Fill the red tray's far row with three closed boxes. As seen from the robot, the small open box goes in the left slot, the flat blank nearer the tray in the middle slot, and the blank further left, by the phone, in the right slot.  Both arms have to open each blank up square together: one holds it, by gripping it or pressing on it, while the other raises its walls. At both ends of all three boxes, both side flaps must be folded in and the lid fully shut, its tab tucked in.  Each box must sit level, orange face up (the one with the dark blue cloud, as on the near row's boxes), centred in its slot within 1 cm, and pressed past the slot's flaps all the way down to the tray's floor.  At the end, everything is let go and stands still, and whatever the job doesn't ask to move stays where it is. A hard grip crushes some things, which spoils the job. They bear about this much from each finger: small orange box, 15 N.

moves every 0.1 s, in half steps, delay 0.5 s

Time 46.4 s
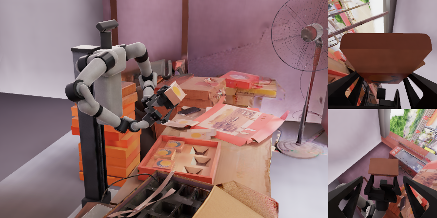C520 R504644662568442546569571487088e407614613 L516637677552447433439422514080e475644789

R502504506513512495500
R500504500507508495500
R506498498
R511494494
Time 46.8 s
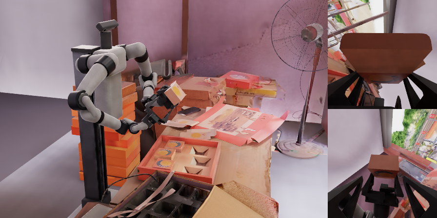C520 R503646666568432527572568488088e408628617 L516637677552447433439422514080e475644789

R508496493e494506502
R505500492e492506501
R499506492
R498512494
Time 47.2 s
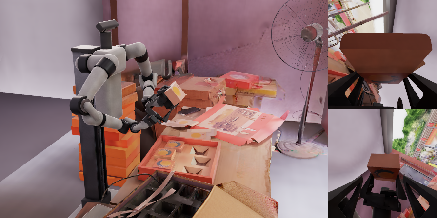C520 R503646669567428518574567490088e408634620 L516637677552447433439422514080e475644789

R498508494
R498508494
R499508496
R501506496
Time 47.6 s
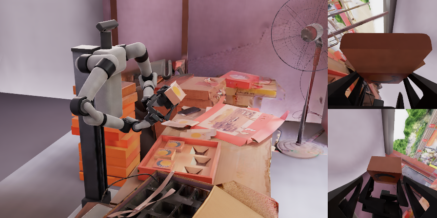C520 R505644668566427517575566489088e408635620 L516637677552447433439422514080e475644789

R501504496
hold
hold
hold
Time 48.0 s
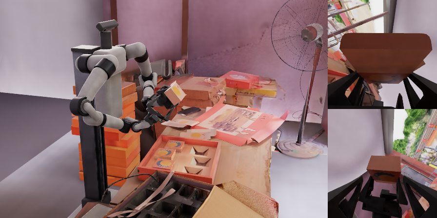C520 R505645668567428517574566489088e408635620 L516637677552447433439422514080e475644789

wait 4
R506498500496498501500
R513494500492494503500
R520488501494496502500
R525478504
R517480505
R506480506
R500482506
R496478508
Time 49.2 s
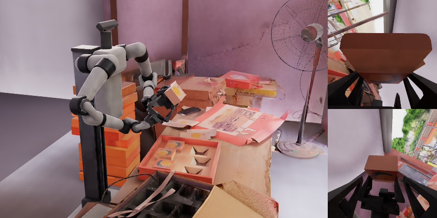C520 R506646668568429519573568489088e408634620 L516637677552447433439422514080e475644789

R495482504
R496488506
R505488507500500506500
R513484508500502511500
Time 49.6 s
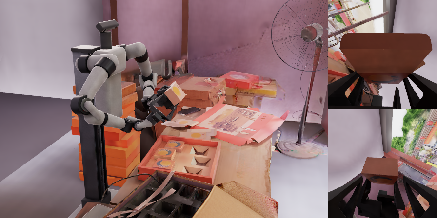C520 R508644668568430521573568488088e410633619 L516637677552447433439422514080e475644789

R517480507500502511500
R513484508499502509500
R511488507499502509500
R508490505501502508500
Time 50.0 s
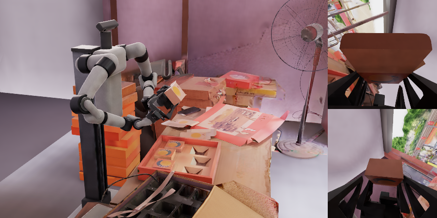C520 R508641668568430521573567488088e409632619 L516637677552447433439422514080e475644789

R508488505500502506500
R506492506
R506490504499500504500
R506490506
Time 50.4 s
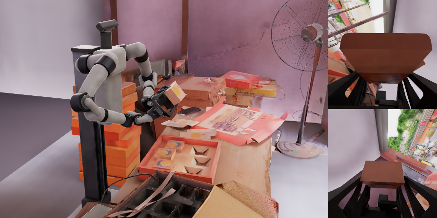C520 R511640669574436520567573486088e410630618 L516637677552447433439422514080e475644789

R502490506501500502495
R499494504500500500495
R499494504500500500495
R499496504501500502495
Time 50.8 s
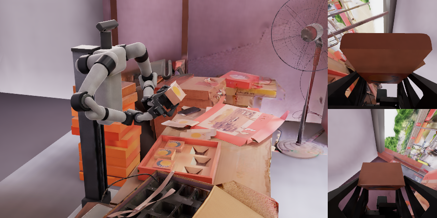C520 R513639669577440519563576485088e411628617 L516637677552447433439422514080e475644789

R499496504501500502495
R501498502500500500495
R501498502500500500495
R501498502500500500495
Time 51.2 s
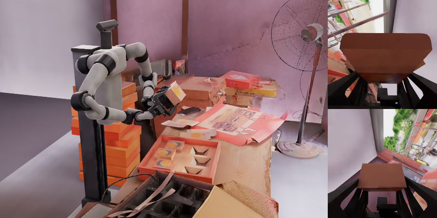C520 R513638669578440519562577485084e411628617 L516637677552447433439422514080e475644789

R501498502500500500495
R500500500500500500507
hold
hold
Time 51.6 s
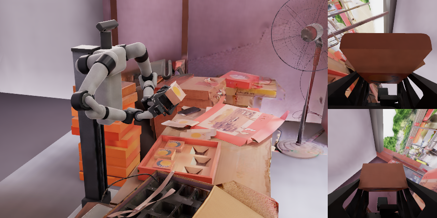C520 R513638670578441519562577485079e411627617 L516637677552447433439422514080e475644789

hold
L500500500500500500514
L500500500500500500505
hold
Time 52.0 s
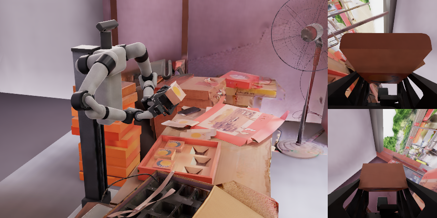C520 R513638670578441519562577485079e411627617 L516637677552447433439422514080e475644789

hold
hold
hold
L504498511
L508498523
